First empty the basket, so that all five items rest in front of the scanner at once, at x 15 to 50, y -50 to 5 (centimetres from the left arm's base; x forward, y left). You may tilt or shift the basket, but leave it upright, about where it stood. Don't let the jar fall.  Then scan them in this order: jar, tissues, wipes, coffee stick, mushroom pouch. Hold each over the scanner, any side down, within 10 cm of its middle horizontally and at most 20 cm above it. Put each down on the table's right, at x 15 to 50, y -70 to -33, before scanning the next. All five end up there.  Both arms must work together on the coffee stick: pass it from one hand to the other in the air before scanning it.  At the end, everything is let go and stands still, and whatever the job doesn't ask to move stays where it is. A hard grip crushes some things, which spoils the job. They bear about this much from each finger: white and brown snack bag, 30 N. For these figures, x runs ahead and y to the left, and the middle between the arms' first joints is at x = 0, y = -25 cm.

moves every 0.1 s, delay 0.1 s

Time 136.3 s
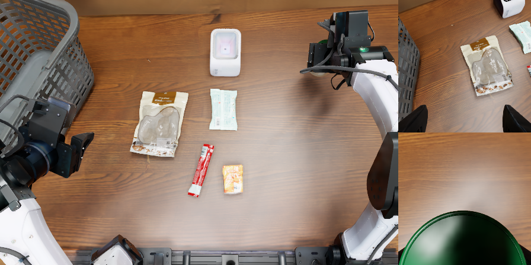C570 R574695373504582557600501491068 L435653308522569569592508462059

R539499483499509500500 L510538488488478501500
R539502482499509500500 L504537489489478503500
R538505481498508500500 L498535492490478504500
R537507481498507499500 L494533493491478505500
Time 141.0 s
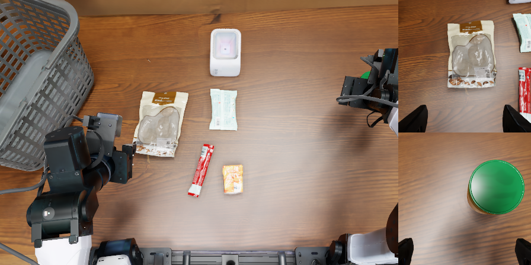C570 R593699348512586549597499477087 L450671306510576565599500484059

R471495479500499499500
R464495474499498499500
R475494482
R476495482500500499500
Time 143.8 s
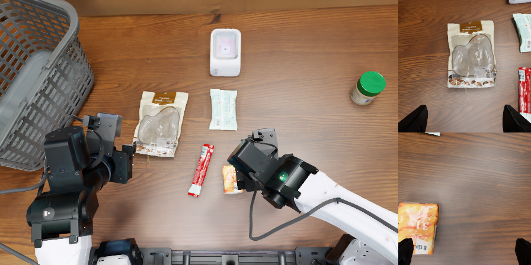C570 R526705302499592539600498508087 L450671306510576565599500484059

R480492493503502501500
R478493491503500500500
R481493493
R487493497503502500500
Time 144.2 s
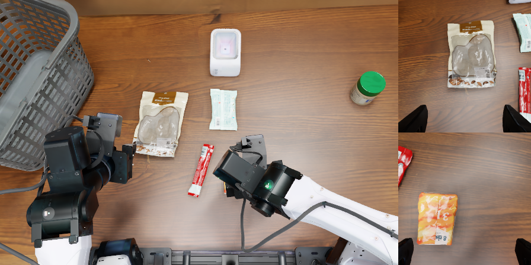C570 R520705298498592538600498509087 L450671306510576565599500484059

R488492498503502500500
R489492498503501500500
R488493498503500500500
R489493498503500500500
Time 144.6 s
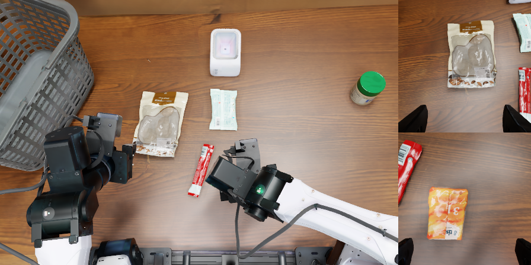C570 R517706296498593538600499509087 L450671306510576565599500484059

R489493498503501500500
R489492498503501500500
R491492500503501500500
R493492501503501500500
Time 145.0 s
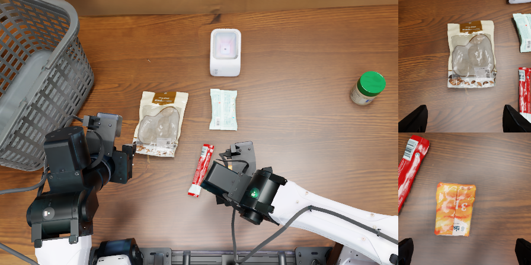C570 R515706294497593537600499510087 L450671306510576565599500484059

R495492502504501499500
R496492502504500499500
R496492503504500500500
R497492503503501500500
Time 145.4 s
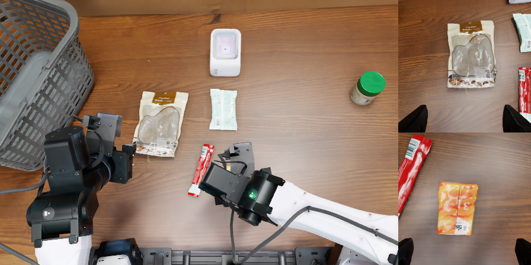C570 R514706294497593538600499510087 L450671306510576565599500484059

R497494503
R498496502
hold
hold
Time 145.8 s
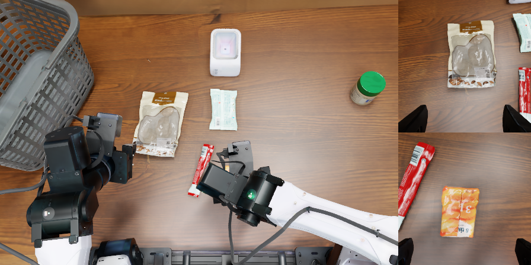C570 R513704295497592540600499509087 L450671306510576565599500484059

hold
hold
R498509502500501500500
R497518504500503500500
R496530508500505500500
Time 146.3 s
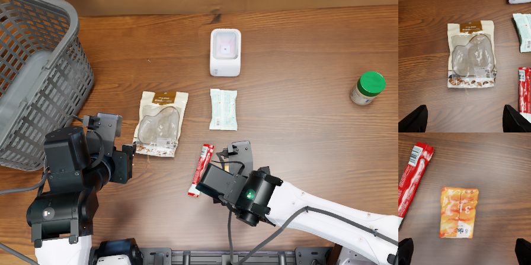C570 R513705295498592540600499508087 L450671306510576565599500484059

R500537508499507499500
R506533505499506497500
R509530503499505497500
R508526505500504499500
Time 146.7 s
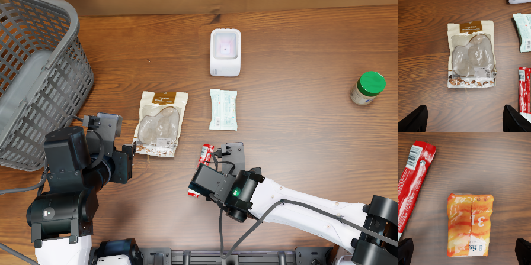C570 R509713297499591541600499504087 L450671306510576565599500484059

R509527504499503499500
R512525504498503498500
R512519503498503498500
R511517502499502498500
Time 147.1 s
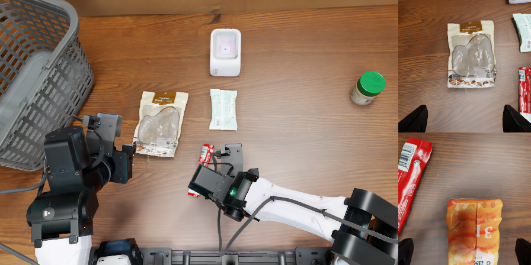C570 R509719299499591541600500503087 L450671306510576565599500484059

R510516502
R511516502
R511516502499501498500
R511516502
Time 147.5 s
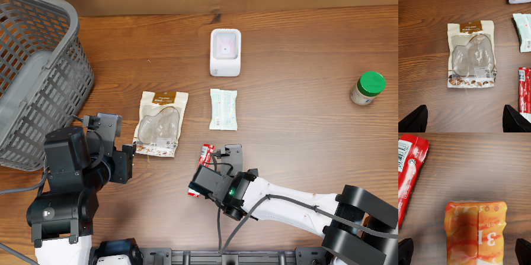C570 R509722299499591541600500502087 L450671306510576565599500484059

R512516502498501498500
R512513501498501497500
R511510500498501497500
R510508500
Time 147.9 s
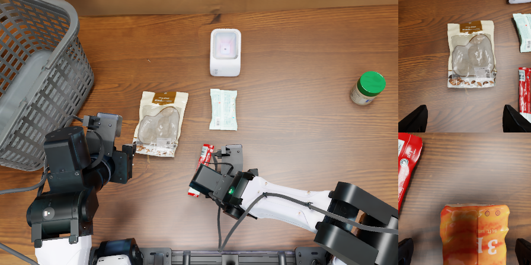C570 R509725300500591541600500501087 L450671306510576565599500484059

R509507500
R509507500
R509506500
R509506500
R505504500
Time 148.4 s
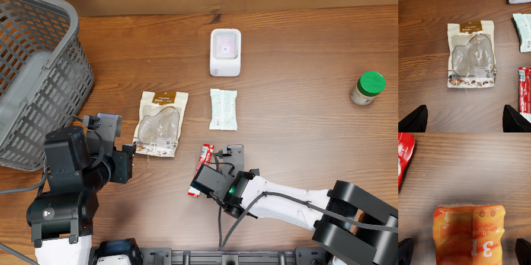C570 R511726300501591540600498500087 L450671306510576565599500484059

R502502499
hold
hold
hold
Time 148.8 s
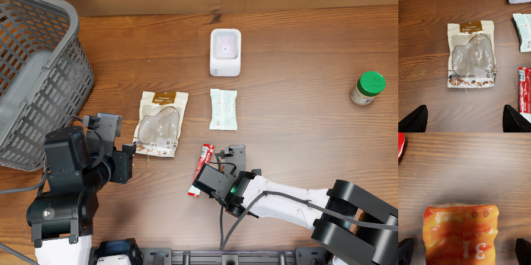C570 R512727300502592540600497501087 L450671306510576565599500484059

hold
R499500500500500501494
R499500500500500501494
R500500500500500501489
R500500500500500500489
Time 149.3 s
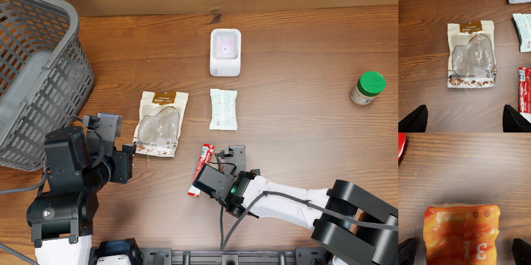C570 R512727300502592540600498501080 L450671306510576565599500484059

R500499500500500500489
R499499500500500500489
R499499500500500500489
R500499500500500500489
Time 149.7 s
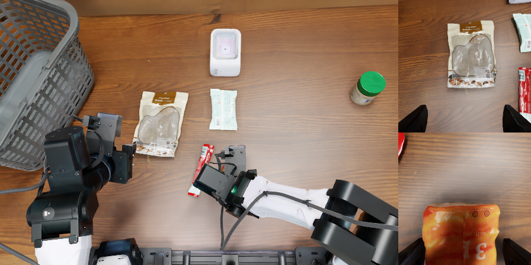C570 R512727300502592540600498501063 L450671306510576565599500484059

R499499500500500500489
R499499500500500500489
R499499500500500500489
R499499500500500500489
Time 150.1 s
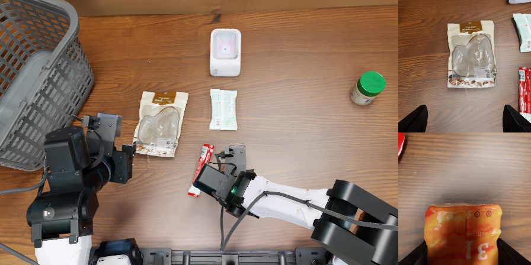C570 R512727300502592540600498501050 L450671306510576565599500484059

R500499500500500500489
R500499500500500500494
R500499500500500500494
R499489501501500500494
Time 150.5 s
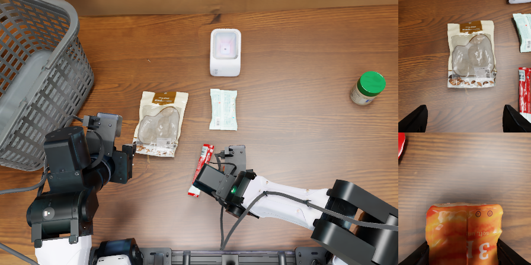C570 R511727300502592540600498501049 L450671306510576565599500484059

R499479501501500501504
R498466509502499502500
R493454518504498505500
R492455531506496506500
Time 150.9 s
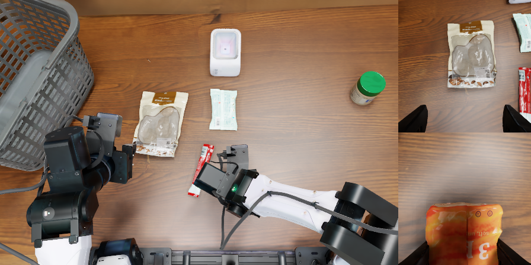C570 R514722300505592538600494501049 L450671306510576565599500484059

R495462537507495505500
R499471537506493503500
R501475538506492502500
R499474541507491502500
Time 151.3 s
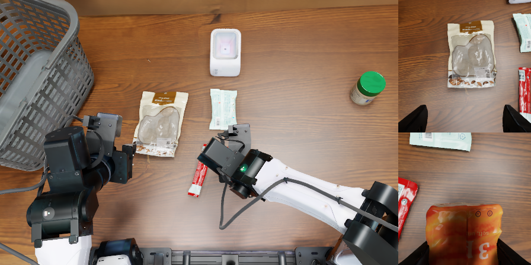C570 R514713310501591542600497503049 L450671306510576565599500484059

R497473544508491503500
R496473545508490503500
R497476544507490502500
R498480543506490502500
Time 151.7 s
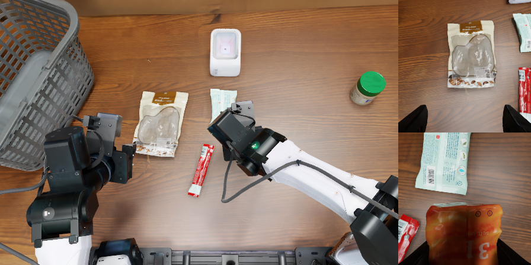C570 R516706324497588548600500508049 L450671306510576565599500484059

R498483543506490501500
R499484543505490501500
R498483543506490501500
R497482544506490502500
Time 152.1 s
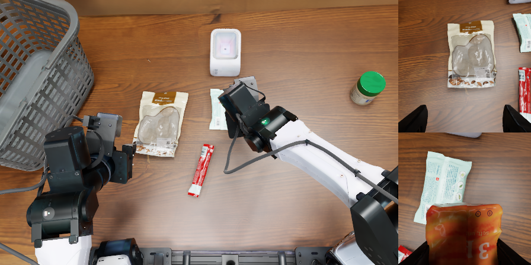C570 R517701338492585552599500514049 L450671306510576565599500484059

R497482543506490502500
R497482543506490502500
R495484544507490502500
R493485545507490502500
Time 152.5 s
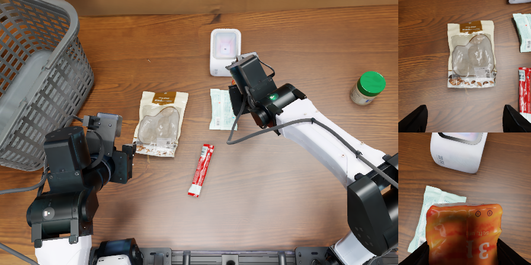C570 R519696352488582556598501521049 L450671306510576565599500484059

R492487545506490502500
R489490545506490502500
R486492546507490502500
R484494543507490502500
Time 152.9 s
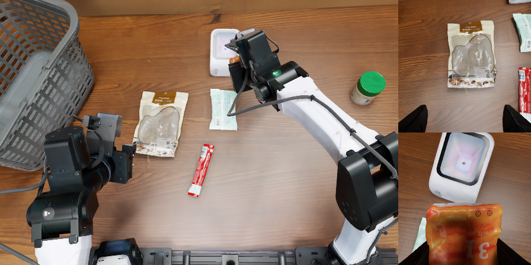C570 R518692366483578560596500528049 L450671306510576565599500484059

R483497538506491502500
R484498532506492502500
R486498528505494502500
R488498523504495502500
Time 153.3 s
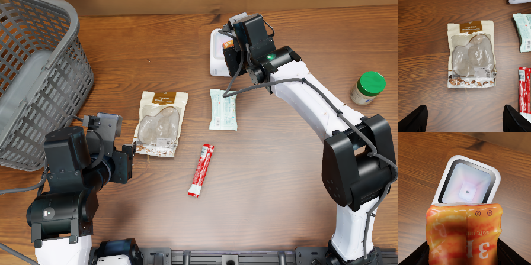C570 R514692377478575562594499534049 L450671306510576565599500484059

R491497518503496502500
R492498515503497502500
R493498514503497502500
R493500513503497502500
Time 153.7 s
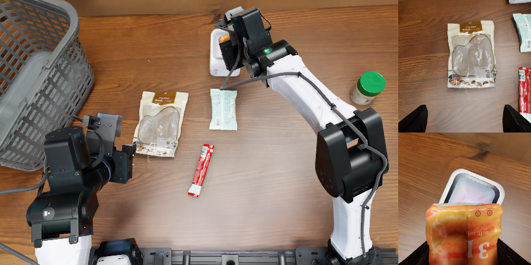C570 R512692382476573563593499537049 L450671306510576565599500484059

R493500514503497502500
R493499514503497502500
R493498515503498502500
R494498512503498502500
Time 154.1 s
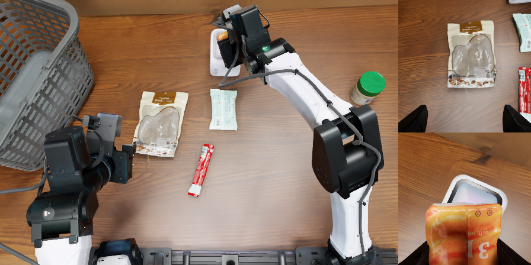C570 R510693384474573564592499539049 L450671306510576565599500484059

R495498509502498501500
R496498507
R497498507
R497499505
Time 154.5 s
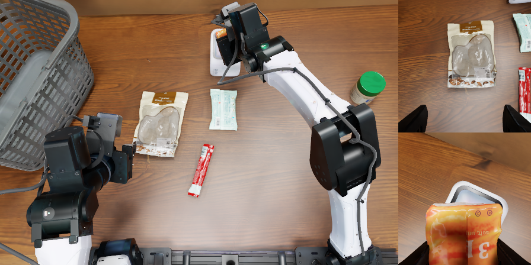C570 R510693386474572564592498539049 L450671306510576565599500484059

R497501505
R498501504
R499500503
R500498502
